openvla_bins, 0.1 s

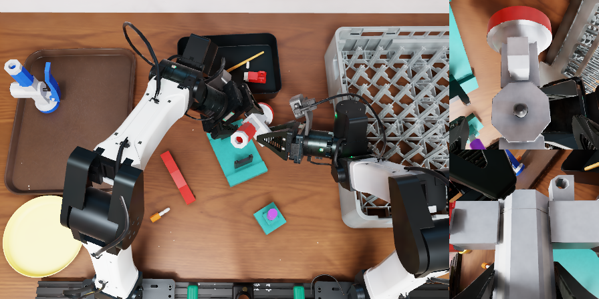R 89 -29 834, -94 -14 31, 34 -36 87, 36. L 49 -65 817, 71 27 65, 68 -53 -51, 72. Camera 898, 0 -34 -94

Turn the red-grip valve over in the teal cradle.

128 128 128 128 128 128 0 129 129 129 128 128 128 203
